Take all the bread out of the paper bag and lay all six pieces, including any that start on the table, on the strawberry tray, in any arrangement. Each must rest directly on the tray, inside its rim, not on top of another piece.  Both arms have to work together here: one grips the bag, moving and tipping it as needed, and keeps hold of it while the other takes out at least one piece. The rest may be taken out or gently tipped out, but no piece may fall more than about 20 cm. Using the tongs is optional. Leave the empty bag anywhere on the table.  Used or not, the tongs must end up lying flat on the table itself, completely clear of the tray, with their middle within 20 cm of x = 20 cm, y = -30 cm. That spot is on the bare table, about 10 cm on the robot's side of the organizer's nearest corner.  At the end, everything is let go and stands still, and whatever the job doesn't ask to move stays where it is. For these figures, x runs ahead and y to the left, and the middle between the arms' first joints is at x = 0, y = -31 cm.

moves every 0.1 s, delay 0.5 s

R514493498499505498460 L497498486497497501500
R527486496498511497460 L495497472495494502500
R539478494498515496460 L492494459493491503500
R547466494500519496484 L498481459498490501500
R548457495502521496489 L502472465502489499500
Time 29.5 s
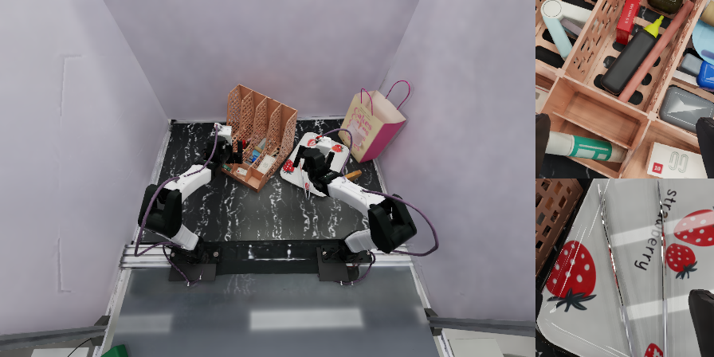C559 R544702393507542591598516485090 L456706407515549586599497485091

R549457494502521495500 L505472470504489498500
R537468495502517496500 L502482479503491499500
R539472493501517495500 L510488485502493499477
R540470492500517495500 L520492489502494498477
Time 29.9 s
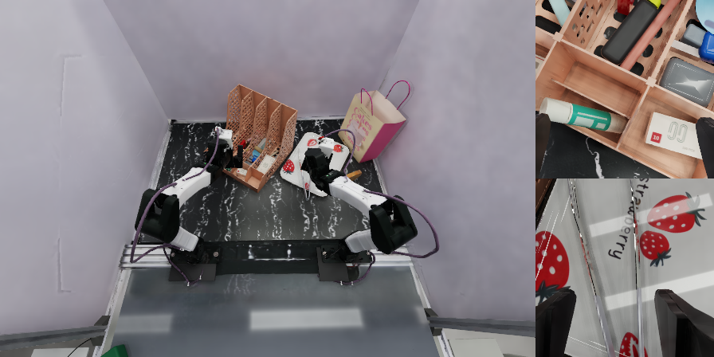C559 R550704391514547587597510478044 L456707400511554583599499487091

R546463492501519495500 L533491489502496498484
R536464494503516497500 L526490493503497498500
R536463494504516497500 L525493500502495498500
R536463494504516496500 L526495503501494498500
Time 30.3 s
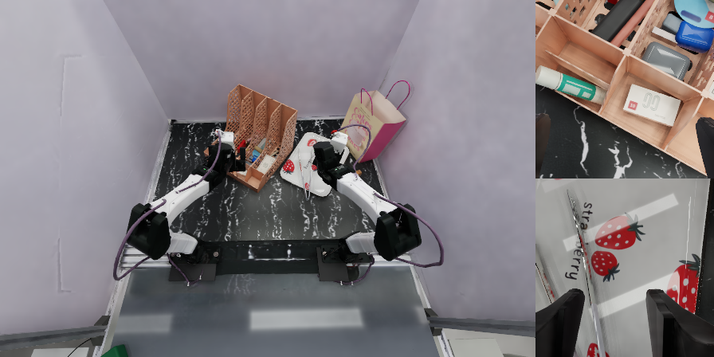C559 R561696390530547583593506463038 L459699392508551586600498492088

R541458495505518496500 L533497505501494499500
R546455495505519496500 L540500502500496499500
R545456494504519496500 L539501501500495500500
R545459494503519495500 L536500502500494499500
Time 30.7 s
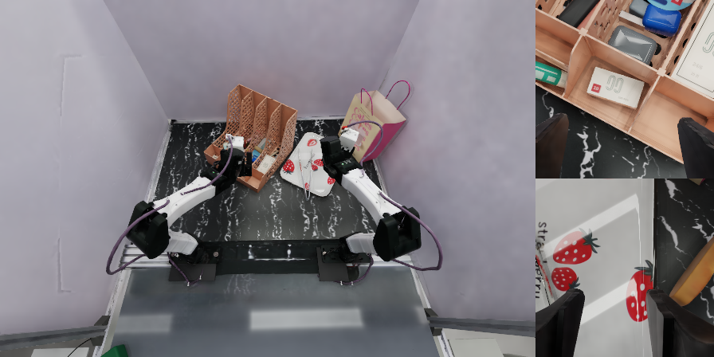C559 R571691389543548577587501451038 L469700386510552585599498490068

R544461494503519495500 L535500502501494500500
R544465493502520495500 L535501502500494500500
R544466492501520495500 L534501502500493500500
R544464492501521495500 L535501502500493501500
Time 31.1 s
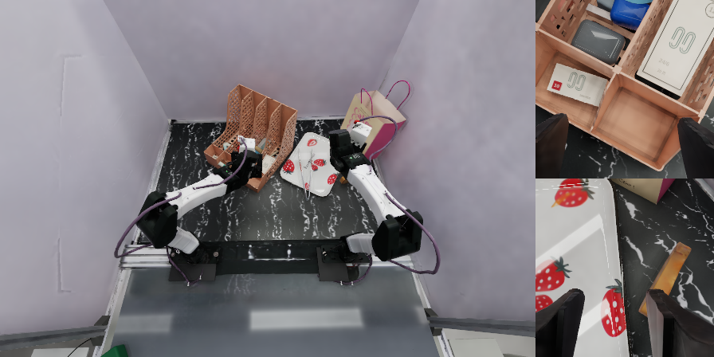C559 R581682388554545571580499439038 L480704386509554583599499490068

R544463493502521494500 L534502501500494501500
R544464492502521494500 L533503500500494502500
R544467497502521494500 L534505500500494502500
R543467503502521495500 L536505499500494503500
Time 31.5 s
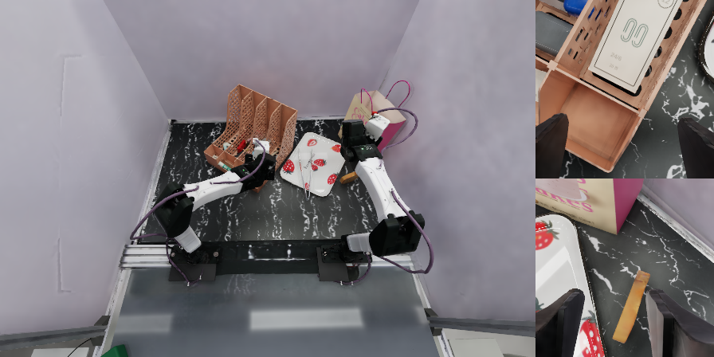C559 R594672388566542562569498427038 L493707385508557582600500490068

R536472506501519495500 L530504499500494503500
R531478512500517495500 L531502500500495503500
R527483515499515496500 L532501502501495502500
R526484518500515496500 L535499504502496501500
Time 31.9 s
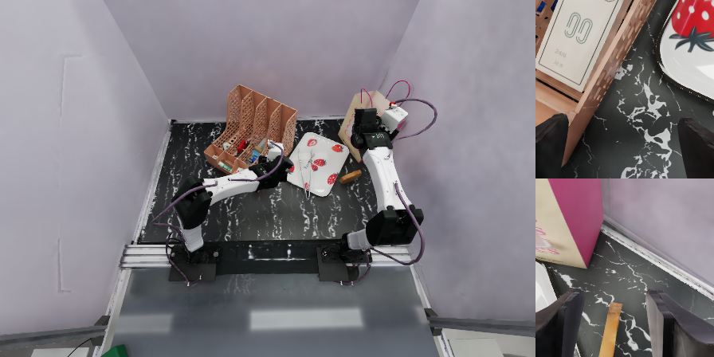C559 R606664388578539549555497416038 L505711384506559580600502491068

R523484524502512496500 L534501502502496502500
R519485528504510496500 L531503499501496503500
R516484532506508496500 L529502500501495503500
R513485522506507496500 L517500500501495503500
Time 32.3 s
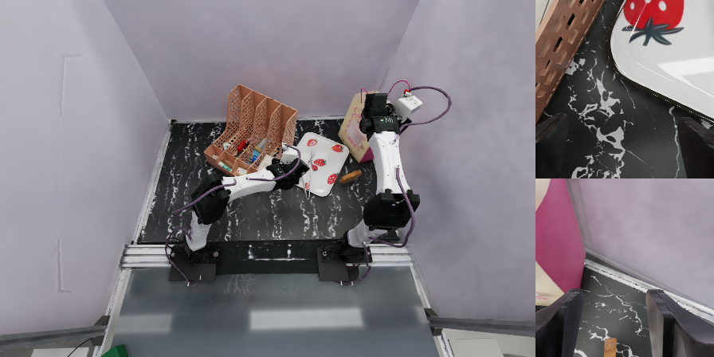C559 R615657393585537537541496409038 L518715383504562579600503492068

R515493519505506496500 L518498501502496501500
R516499515503506497500 L519496502503496500500
R517498518504506497500 L525492505505497498500
R515496516505505496500 L520494503505497499500
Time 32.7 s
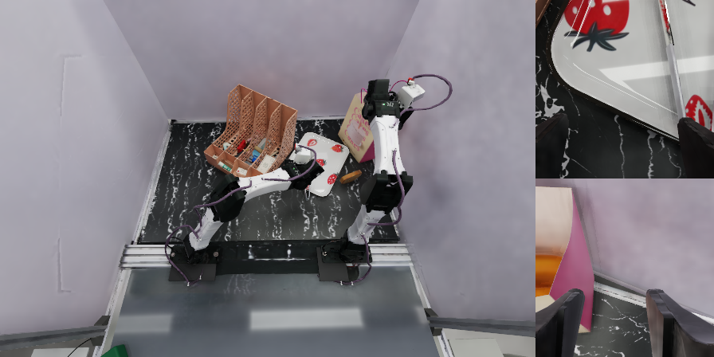C559 R621655404588536531534496406038 L531718383505562578600503492068

R513500511503504497500 L507496501503497501500
R512499506503504497500 L499495501503497502500
R512500506502504497500 L495492503503496502500
R512503506501504497500 L495491503504496501500
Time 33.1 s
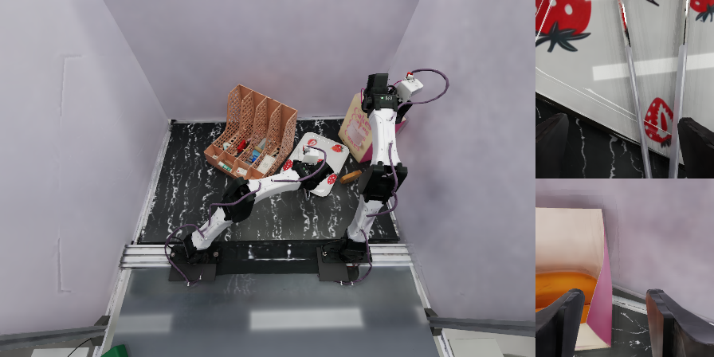C559 R624657413589534530532498405038 L540719384505563578600501493068

R510503506500503497500 L496491504504496501500
R509500505501503497500 L496492504504497501500
R509497504501503497500 L497493503503497501500
R510498504501503497500 L498495502
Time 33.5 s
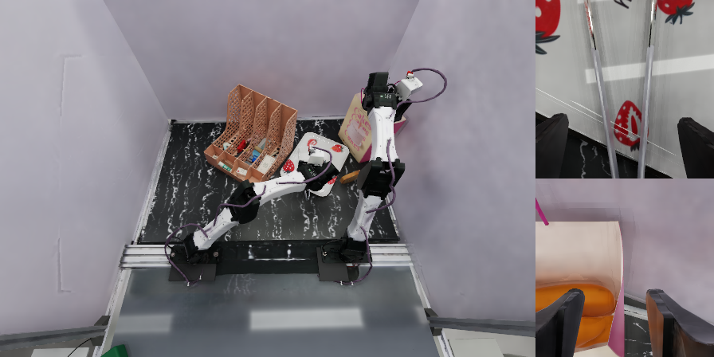C559 R626659417590534529531500405038 L545720383506563578600501492068

R509498503501503497500 L499497501
R508495501501503497500
R507491500502503497500 L500502498
R506491499501503497500 L501502498
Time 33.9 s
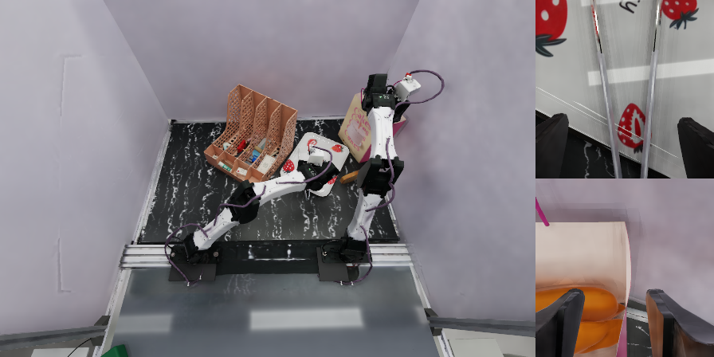C559 R627662419590534528530499405038 L544719384504561579600502494068

R506491499501503497500 L501502499
R506490498501503497500
R506491496501503497500
R505494495500502498500
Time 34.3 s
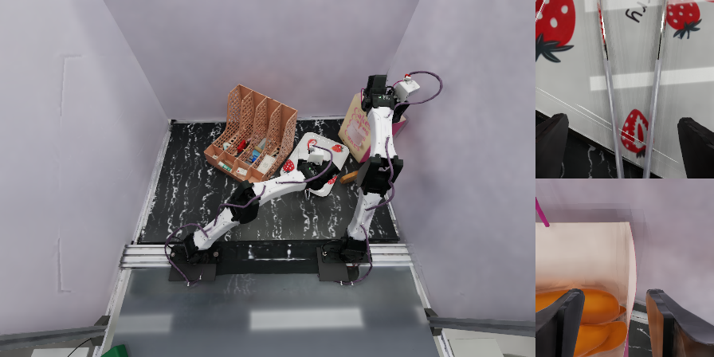C559 R628664420590534527530499405038 L543717385502560580600502496068

R503497497
R501498498
hold
hold
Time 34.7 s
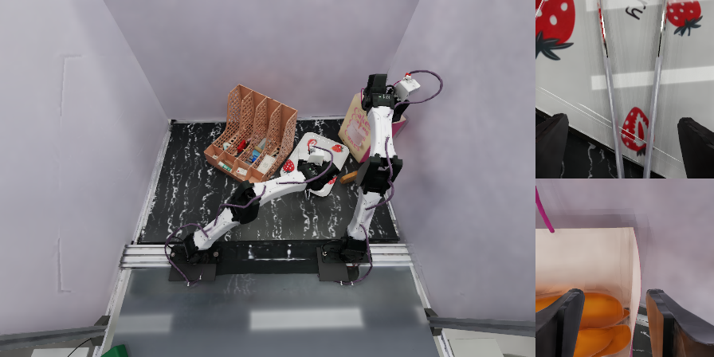C559 R629663421590533527529500404038 L543718384502560580600502496068

hold
hold
hold
hold
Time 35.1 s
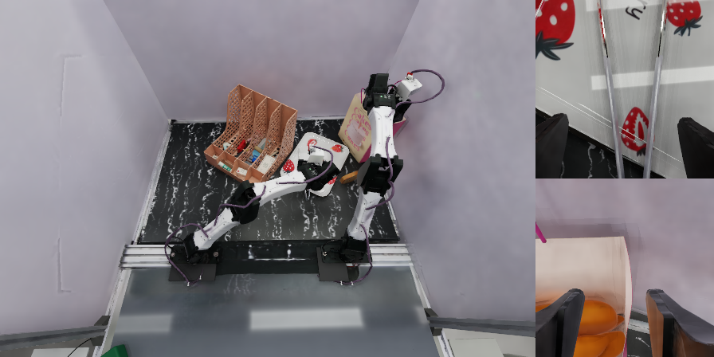C559 R630662420591532525527499404038 L543718384502560580600502496068

hold
R503506502501500503500 L506512507501501498500
R507514503501500506500 L512523515501502496500
R511521505502499508500 L516535522502502495500
R515526505501500509500 L510547520500502498500
R515530505500501508500 L502549519499501501500
R512531506499501507500 L497542516
R506530507499500506500 L498526512
R502534508498499507500 L498520506499501500500
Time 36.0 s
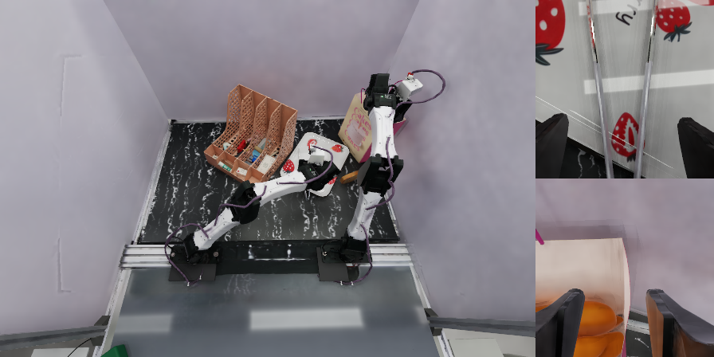C559 R631662420591532525527499404038 L546719386505558581600499495068

R500535508498499507500 L498518503499501501500
R500533508499499507500 L497519501
R501532506499499506500 L495519500498500502500
R501531505499499506500 L495516500498500503500
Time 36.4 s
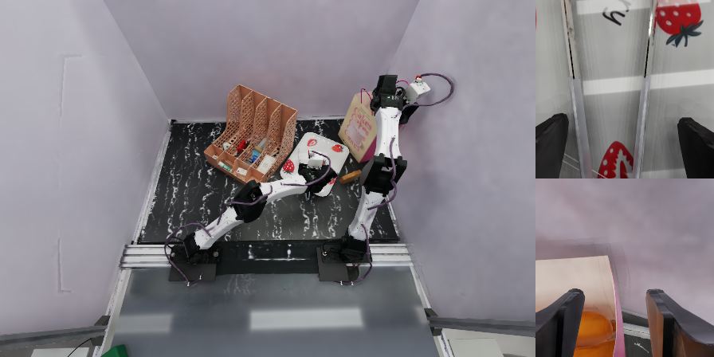C559 R636665419590536523524501403038 L547732390504559581600500495068

R500528505499499505500 L496511501
R500520504500500504500 L497508501
R500517504501500504500 L497508501
R500517503501500504500 L496508501
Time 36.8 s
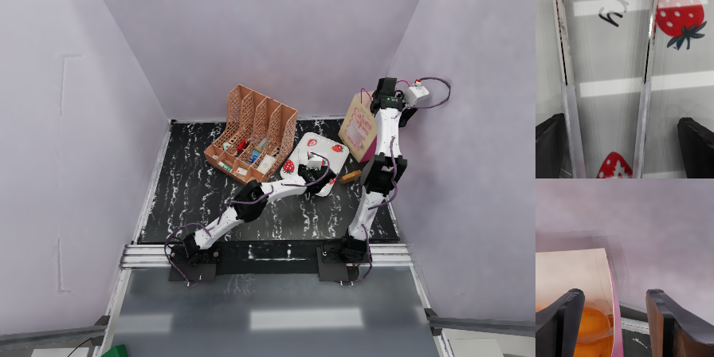C559 R637669419589539523525501403038 L547735391505558581600499494068

R500517503500500504500 L496508501
R500515503501500504500 L497508501
R499511503501499503463 L497508501498500501460
R499511503501499503463 L497507500498500502460
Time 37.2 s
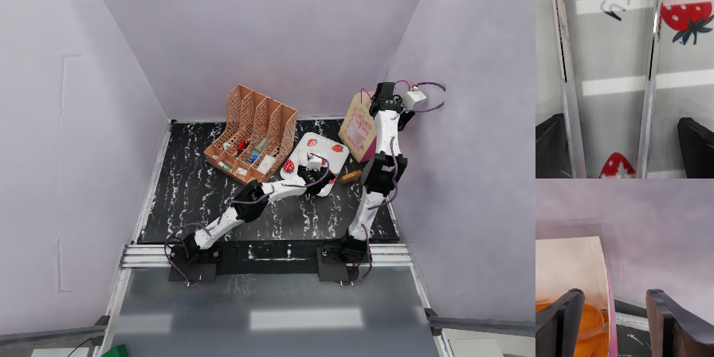C559 R637675419588541522525498403038 L547737391505559581600500494068

R499511503501499503477 L496507499498500502460
R498511500499500503500 L495507498498501503469
R498511499498499503500 L495507497498501503474
R498510499498499503500 L495507497498501503487
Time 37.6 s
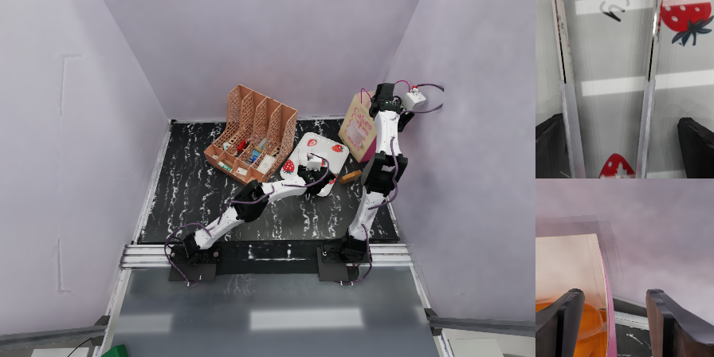C559 R638677419588542521524498403031 L547737391505559581600499495063

R498510499498499503496 L495507497498501503487
R498510499497499503496 L495507497498501503487
R498510499497499503496 L495506497498500503490
R498509499497499502496 L495506497498500503490
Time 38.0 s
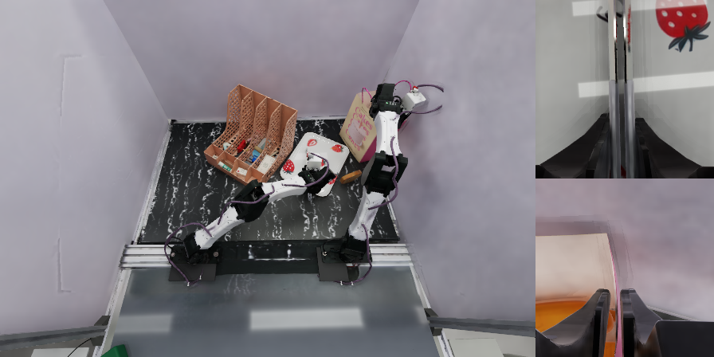C559 R638677420588542522524501403006 L547737391505558581600498495013

R498509498497499502496 L495506497498500502490
R498509499497499502496 L495506497
R498508499497499502496 L495506497
R499508499497499502496 L495507497498500502490
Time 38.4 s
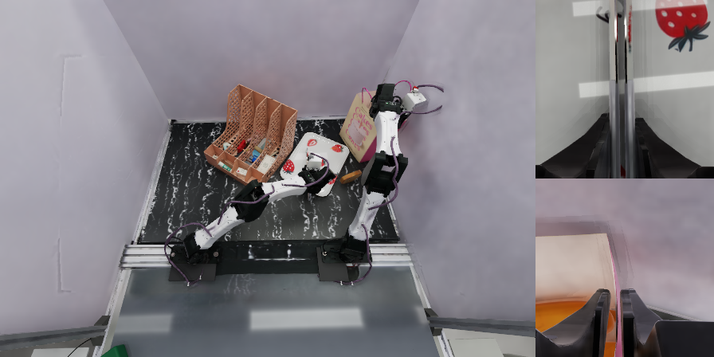C559 R638677420588542522524501403005 L547737391505558581600499494013

R499507500497499502496 L495507497498500503490
R499507499497499502496 L495506497498500503490
R499507500497499502496 L495506497498500503490
R498507500497499501496 L495506497498500502490
R499507500497499501496 L495506497
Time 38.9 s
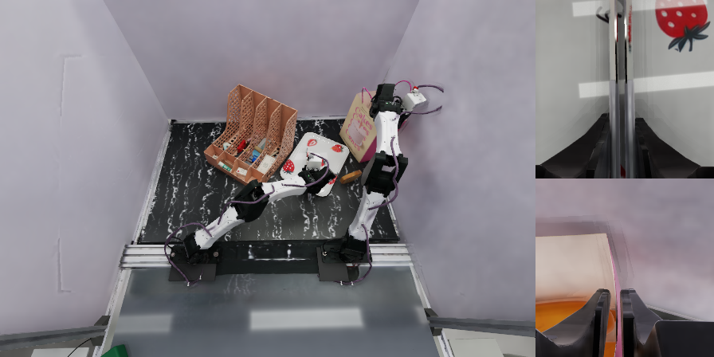C559 R638677420588542522524502403005 L547737391505558581600499494013

R499507499497499501496 L495506497498500502490
R499507500497499501496 L495506497498500503490
R498507500497499501496 L495506497498500503490
R498507500497499501496 L495506497498500503490
R496502494496499503496 L493491495498501503490
R494497488495500505496 L491477494497501504490
R494496487494500506496 L491474493497501504490
R496476490498499501496 L504453493501507498490
R500454498503499495496 L520433494505512490490
R498440505508497489496 L521432491506516488490
R497428511512496484496 L521431489507517485490
R496421516517495481496 L520431489509517484490
R497423514518497482496 L523433495510513483490
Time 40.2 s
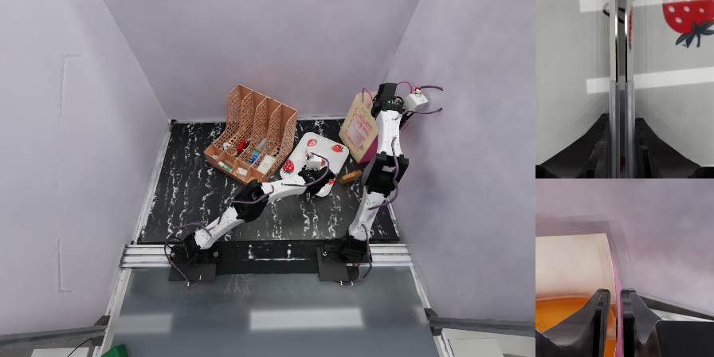C559 R637677418586546522523502403006 L546737391504560580600502494013

R497426511519499484496 L527434502511508482490
R499428506521502486496 L529435506511505481490
R488423506520499482496 L520437495510510482490
R488424505520499483496 L517438495510508483490
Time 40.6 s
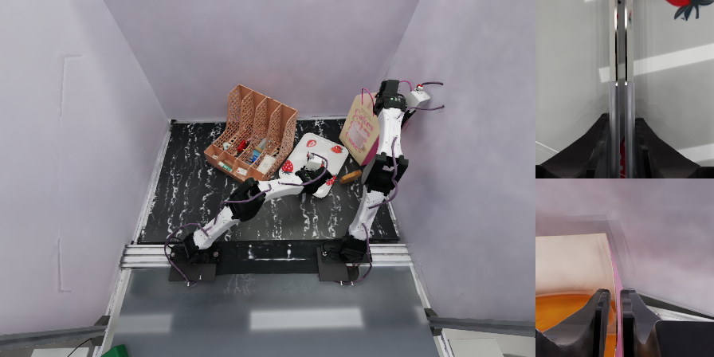C559 R637674417585548522527497404005 L543736386510565576598508481013

R490426504521500484496 L518435497510506483490
R481423506520498482496 L520435493510511482490
R487428503520500484496 L521439495511509482490
R490428501520501485496 L520439497511507483490
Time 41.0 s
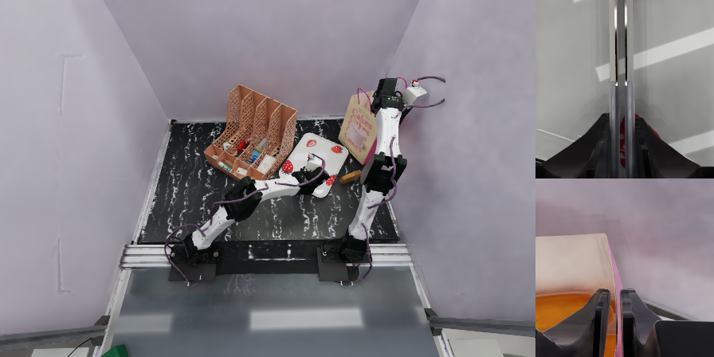C559 R636672420585545527533494406005 L543735384517566573596507472013

R492430501520502487496 L526434502511505481490
R484428502520499484496 L519439493510511482490
R486429500520500485496 L517440493510509483490
R475425502520496482496 L510439483509515483490
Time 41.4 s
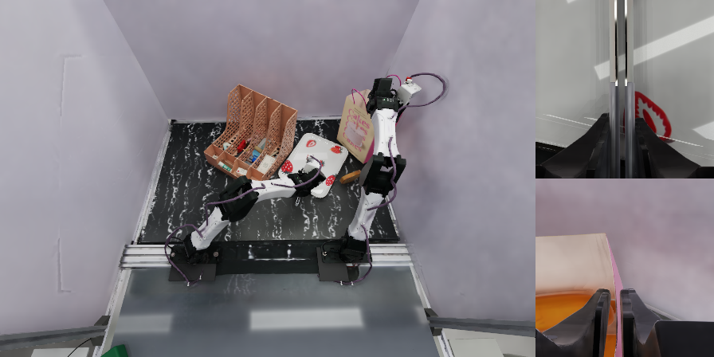C559 R632670422586541531538492408005 L541734381522567571594507465013

R481428502519498485496 L517440490509512483490
R487430499520500486496 L518444493509510483490
R482429500519498485496 L518444488509514483490
R475427499519496482496 L511445479509519483490
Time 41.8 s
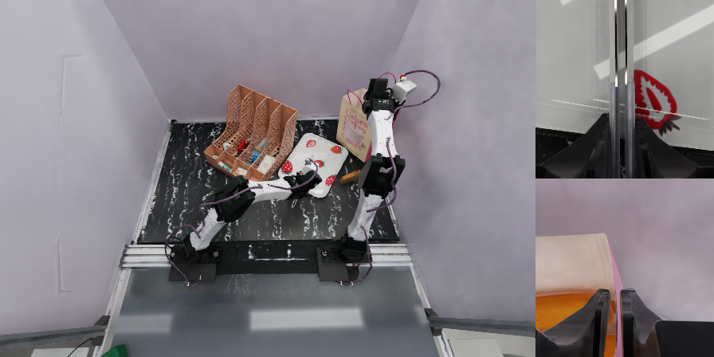C559 R628668424586535537542490410005 L538735377528568568590507457013

R478428498519497484496 L511444482509516483490
R484431496519500487496 L519443490509512483490
R482431496519498486496 L521445489509515482490
R477431495519495484496 L513450480509520483490
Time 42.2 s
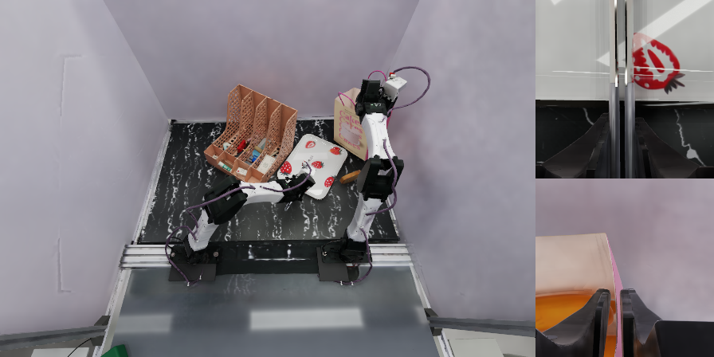C559 R622665426585529544549485414005 L533734372534569563585506447013

R479432493519496485496 L511449482508517483490
R473430495518493483496 L511447479508520483490
R469430496517491482496 L511449477508523482490
R476433493518494485496 L513451483508519483490
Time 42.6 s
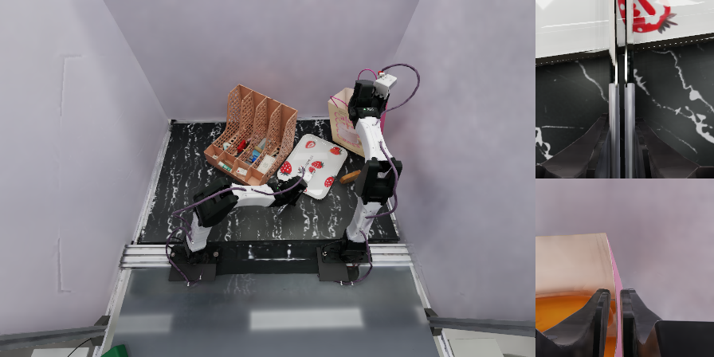C559 R616662428583521551555480419005 L529734365543571557577505436013

R472435492517491483496 L510450481508521483490
R469437492516489481496 L509453478507523483490
R476440490516492485496 L509457484507519484490
R474443490514491484496 L506458479506521484490
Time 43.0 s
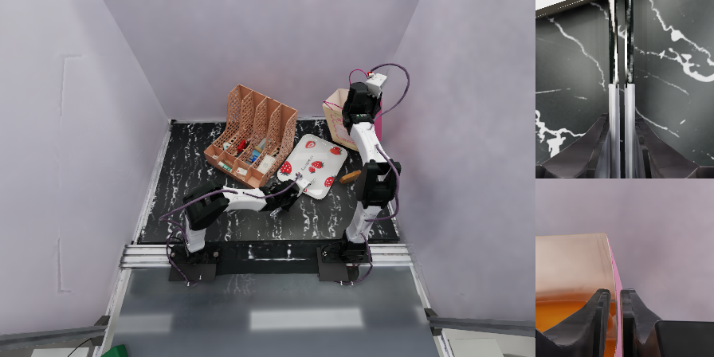C559 R609660429579511560560474425005 L523734357551572547565503424013

R474449490513489483496 L507459476506524484490
R472453488512487481496 L503458474507526483490
R470457489511485479496 L502455473507527482490
R471459491509484477496 L509453486509520479490
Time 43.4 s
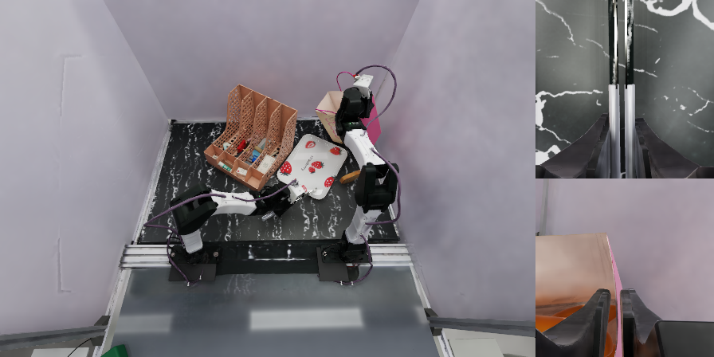C559 R601657430571501570566466433005 L518733348560572535550500413013

R472462492508484476496 L514454497511513478490
R475465492508484475496 L519465502511508479490
R477469493508485474496 L523473504511505480490
R481472493508486475496 L521484502509504483490
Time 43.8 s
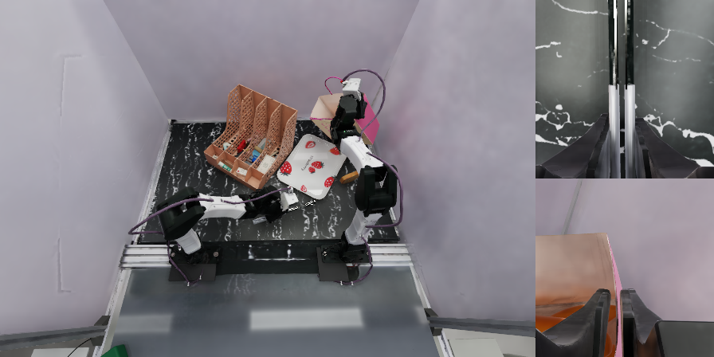C559 R594656431559492580570457443005 L511733340567572519531497405013

R483474494507487476496 L519493501506503487490
R489474493507491480496 L519493502505502489490
R492476493507491480496 L522483504505502488490
R495479493507490479496 L519482503505501490490
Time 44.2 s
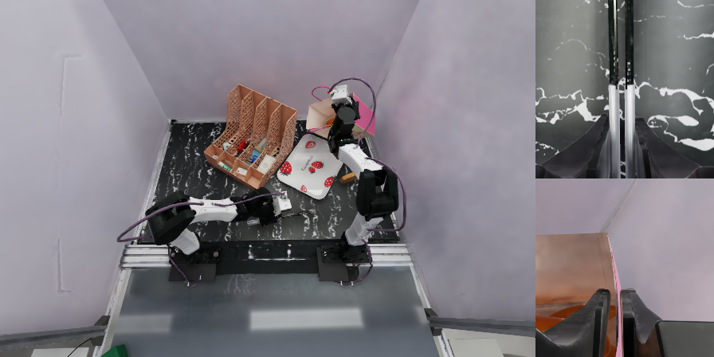C559 R585656431538483591572444459005 L507734335572569511519495402013

R495483492507489477496 L516482502504501491540
R494485492507488476496 L516482502504501491540
R493487492507488475496 L515482503504501491540
R493489493506487475496 L514483503504501492513
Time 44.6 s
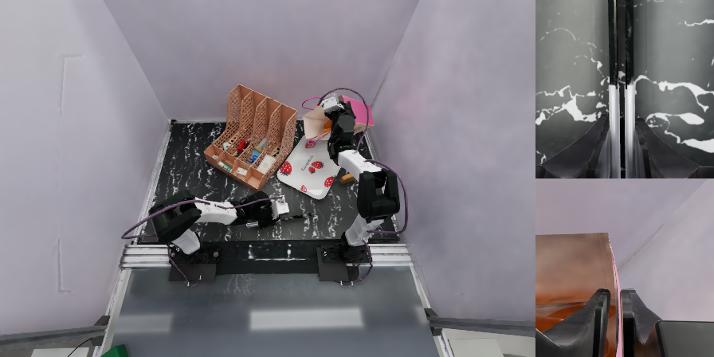C559 R577658431515479597567430475005 L507738334573567511518496402013

R493490493506487476496 L514483503504500493509
R493491493507487476496 L513484504504500493500
R494489493507488479496 L512470506503499493500
R494487494508490481496 L509457509503497494500
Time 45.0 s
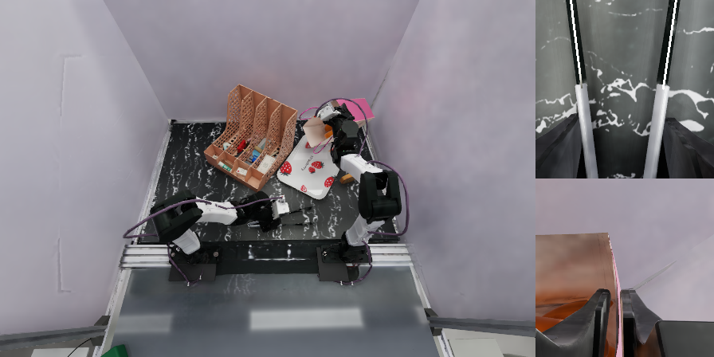C559 R573661431493480598557419487005 L507738334575566510517496402051

R495485495508491483496 L507445511502496495500
R498480496510495487496 L507451510502496496500
R498481497510494486496 L504455512503494493500
R498484498510492485496 L500463512504493491500
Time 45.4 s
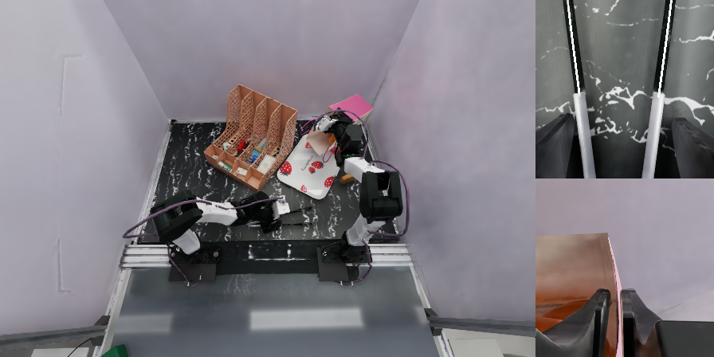C559 R569668430471488595539408500005 L509737334576564511516497401061

R499483499510493486496 L498468512504493491500
R500478501513493484496 L496467513506490487500
R500473503517493482496 L494471514507488484500
R501465501523496482496 L490475516508485481500
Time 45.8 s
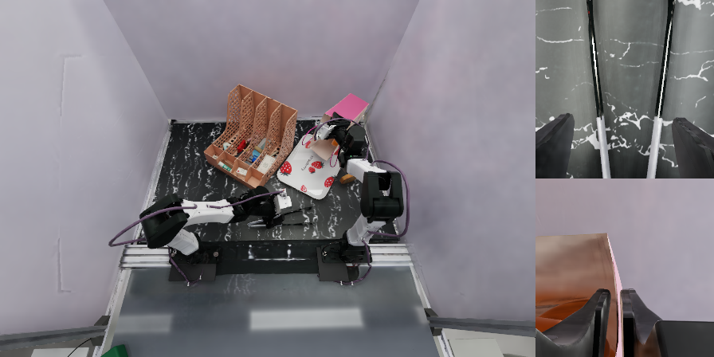C559 R567673429457496590526404508005 L513723337581557514517500402061

R503455499528500483496 L491474518509484479500
R497457491531503485496 L494467522511483476500
R492461483533504486496 L496461525512482474500
R487465476534505487496 L496457525513482472500
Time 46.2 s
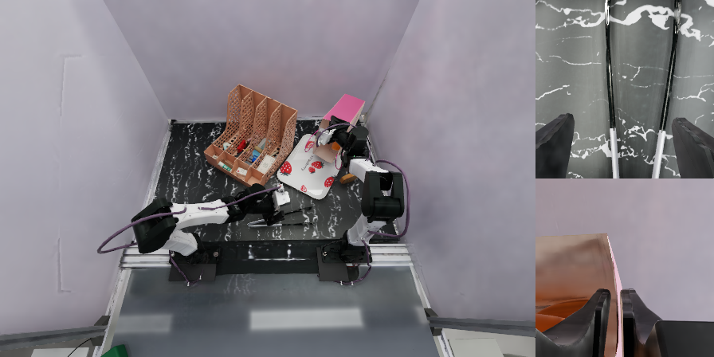C559 R566677427447503585514402512005 L513715338585549520522503402061

R483467474533505488496 L495456524513482471500
R483471475529505489496 L494455523513482471500
R484474477526504491496 L494456523512482472500
R490470485522504494496 L496464517509487478500
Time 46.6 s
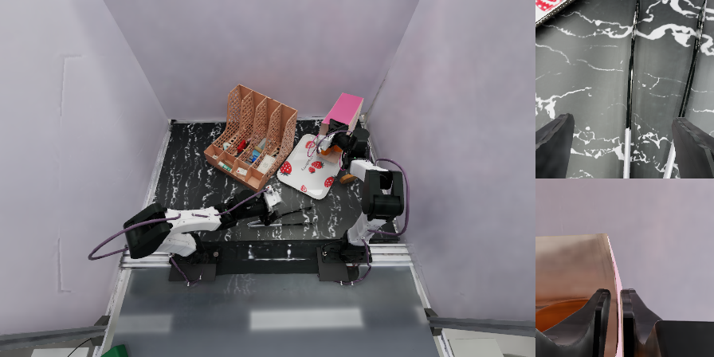C559 R565681426443505582503400508005 L510713341588534534534505406061

R490472485522505494496 L494462516510487477500
R490474485522505494496 L492462515510487477500
R491474487521505495496 L492469512508489481500
R493477491518504496496 L493478509506491486500
